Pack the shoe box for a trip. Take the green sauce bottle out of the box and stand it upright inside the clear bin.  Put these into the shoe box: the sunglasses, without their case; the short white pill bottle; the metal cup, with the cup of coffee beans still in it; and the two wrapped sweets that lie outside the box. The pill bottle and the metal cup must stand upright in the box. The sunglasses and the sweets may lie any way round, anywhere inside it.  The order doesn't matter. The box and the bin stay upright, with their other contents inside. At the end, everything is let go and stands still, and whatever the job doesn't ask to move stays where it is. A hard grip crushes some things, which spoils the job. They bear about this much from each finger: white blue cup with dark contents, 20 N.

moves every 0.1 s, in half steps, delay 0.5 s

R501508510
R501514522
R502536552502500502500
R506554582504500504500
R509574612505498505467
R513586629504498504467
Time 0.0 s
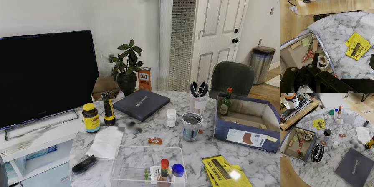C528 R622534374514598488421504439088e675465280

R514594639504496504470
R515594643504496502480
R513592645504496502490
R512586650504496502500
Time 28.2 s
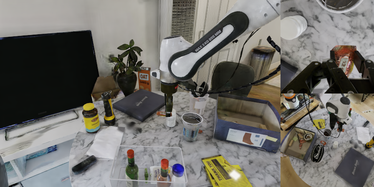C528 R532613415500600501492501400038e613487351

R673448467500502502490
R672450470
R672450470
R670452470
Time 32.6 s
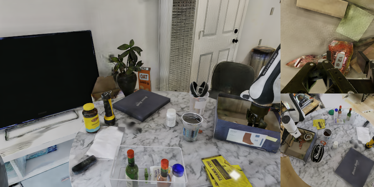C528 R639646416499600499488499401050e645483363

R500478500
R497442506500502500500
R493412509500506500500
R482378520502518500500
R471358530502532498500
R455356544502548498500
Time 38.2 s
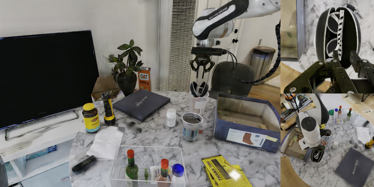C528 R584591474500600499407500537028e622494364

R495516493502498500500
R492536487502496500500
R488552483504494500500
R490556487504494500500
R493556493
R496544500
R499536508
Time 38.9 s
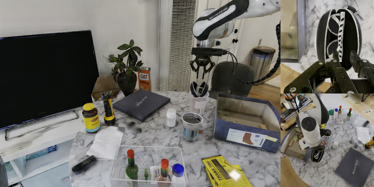C528 R584592472500600498407501537028e622494364

R499532512
R498530514
R496524515
R496520515
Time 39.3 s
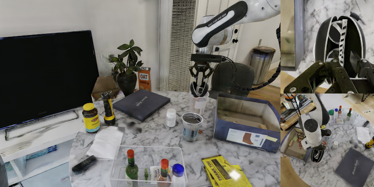C528 R583600469500600498407501536028e621494363

R496514515
R496512515
R496512515
R496512515
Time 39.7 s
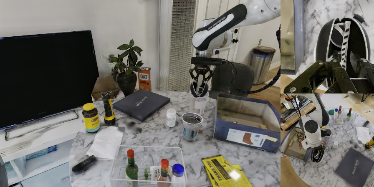C528 R583603469500600498407501536028e621494364

R495510513
R495508511
R497504508
R497500508
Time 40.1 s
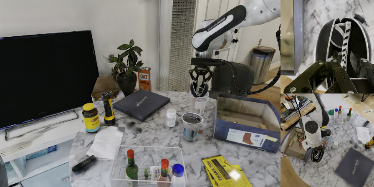C528 R583604469500600499407501536028e621494364

R497496506
R496496504
hold
hold
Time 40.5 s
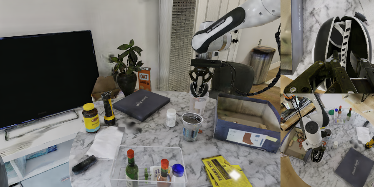C528 R583605470500600500406500534028e621495364

hold
hold
hold
hold
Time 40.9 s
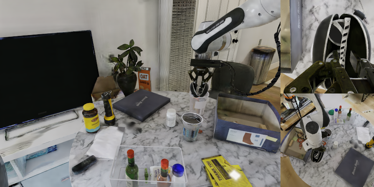C528 R583605471501600501406500534028e620496364

hold
hold
hold
hold
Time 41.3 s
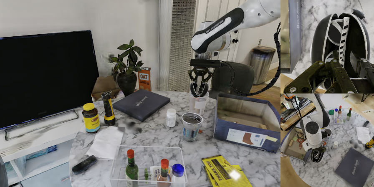C528 R583605471500600501406500534028e620496364

R502504498
R502510500
R502514500
R502518500
R500520502
R500520502
R498520504
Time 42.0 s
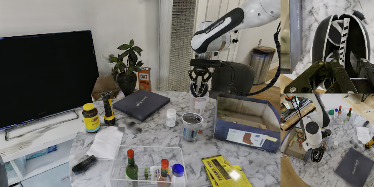C528 R583605470500600500406500534028e620496364

R499520506
R497518508
R497518510
R497514510
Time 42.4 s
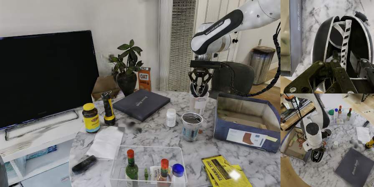C528 R583607470501600499406501534028e620497365

R497512510
R497510510
R497510510
R497510510
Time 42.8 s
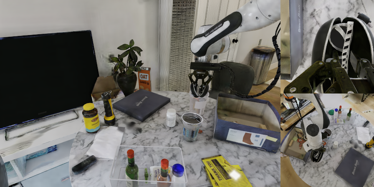C528 R583610469501600498406502534028e619498365

R497510508
R498510504
R498508502
R500506498
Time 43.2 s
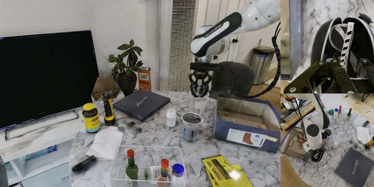C528 R583610469501600498406502534028e619498365

R500506498
R500506498
R500506498500500500473
R500506498500500500473
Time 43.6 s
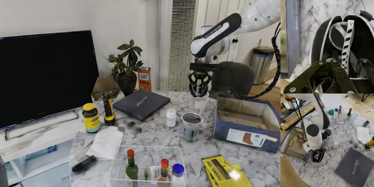C528 R583610471501600500406500534028e619498366

R500508496498500500476
R503512494498500500486
R505514491498502500489
R505514491498502500489
R505514491498500500489
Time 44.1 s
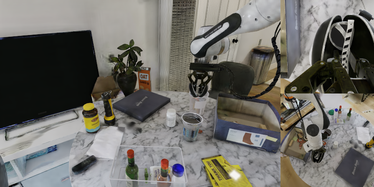C528 R583610471500600501406500534019e619498366

R505514491
R505514491
R505514491
R505514491
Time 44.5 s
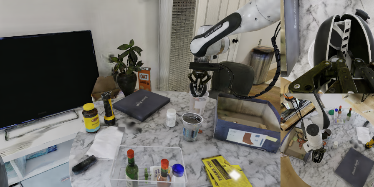C528 R582609472500600501406500534012e619498366

R505514491
R505514491
R505514491
R505514491
R505514491
R505514491
R505514491
R505514491
R505504491
R503492492
R503478492
R503464492
R501452494
R499438492
R497428492
R497424488
R497418488494502497490
R498416486494502497490
R503418488495502495490
R507422487495502495490
R510440485495504495490
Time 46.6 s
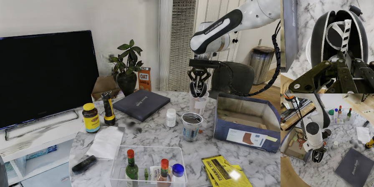C528 R581605473499600502406498534012e620497365

R512458484495504495490
R514470484495504493490
R514476484495504493490
R514476484497504492490
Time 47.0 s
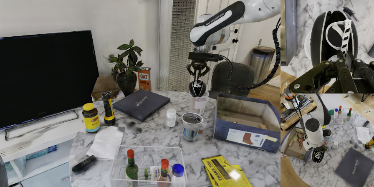C528 R579596473498600502406497533012e620495364

R512476486497504494490
R511478489497504494490
R509482491
R505490493
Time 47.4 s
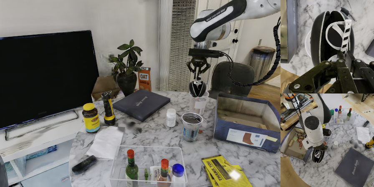C528 R579593473497600501406497533012e621494363

R502498498
hold
R500506498
R500506500
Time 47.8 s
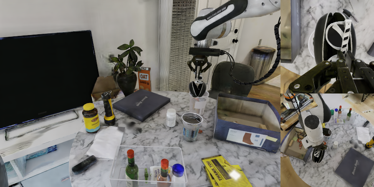C528 R580591472499600500406499534012e621493363

R502506500
R502506500
R500504500
hold
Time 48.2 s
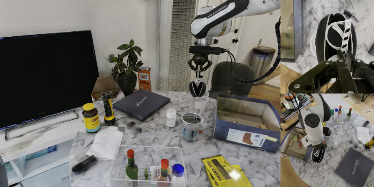C528 R580589472500600500406500535012e621492362

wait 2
R500490502
R500480500502502500490
R507464493502504500490
R512450486502506500490
R536450462500512500490
R557456437498516500490
R584468406498520500490
R599478386498522502490
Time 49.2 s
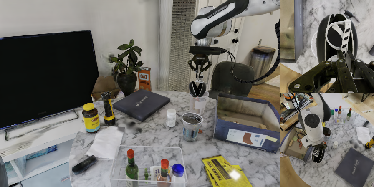C528 R580589471500600500406501535012e621492362

R608484372500524504490
R611486362502524504490
R610486358502524504490
R608484356505524505490
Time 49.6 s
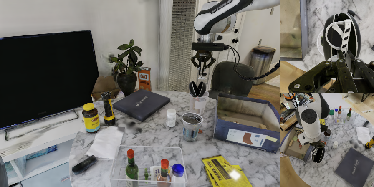C528 R585584469501600500409501541012e623487358

R604484359505524505490
R603482363505524505490
R601482365505524505490
R599482369507524505490
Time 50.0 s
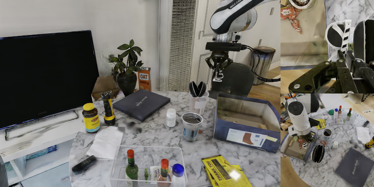C528 R602583455503600498414503552012e631474347

R591486383507522507490
R582490394507522507490
R559510421507518507490
R542528443509516505490
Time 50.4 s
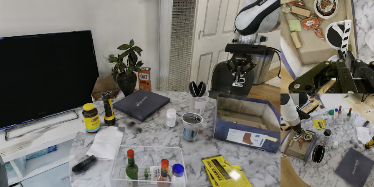C528 R619582436503600497422504562012e643464333

R520568467508514503490
R509600487506514501490
R502630500504514502490
R499648508504516502490
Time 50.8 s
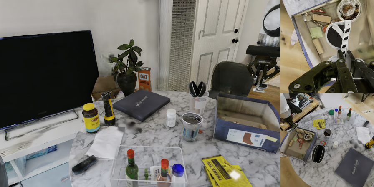C528 R634582420502600497429504571012e654459320

R500660516502516500490
R500664518502514500490
R500660520502512498490
R501658522504510498490
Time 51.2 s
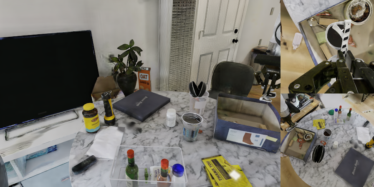C528 R638592413501600499434501575012e656459318

R501632526504506498490
R504608530
R504576532
R502552530
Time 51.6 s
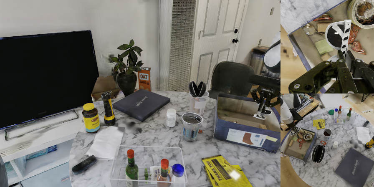C528 R638614411500600499442501581012e646464333

R499528528
R497512527
R497502525504500504521
R497500523504500504521
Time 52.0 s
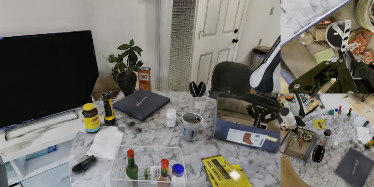C528 R638633410502600498445502584012e636473348

R496500519504500504520
R498500516502500504510
R500500514
R501502510
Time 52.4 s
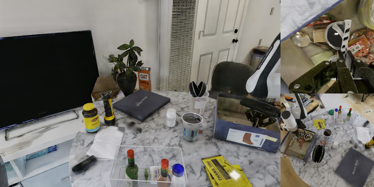C528 R638638411502600498445503584012e635477353

R501502506
hold
hold
hold
